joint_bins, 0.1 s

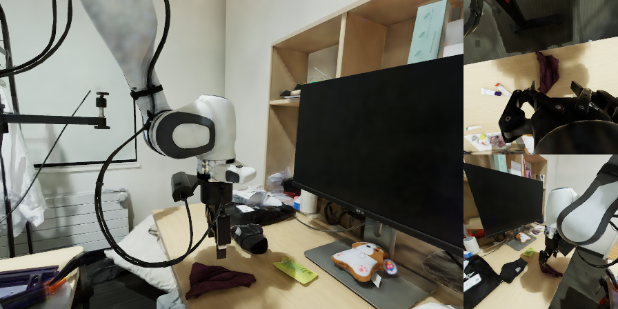R joints 1 7 1 -150 -1 158 14, 437 15 90, 0 0 -100, 17 98 0, 88. Camera 241 -441 387, 45 88 -15, 89 -45 2

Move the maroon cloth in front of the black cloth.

128 133 128 128 128 133 128 255
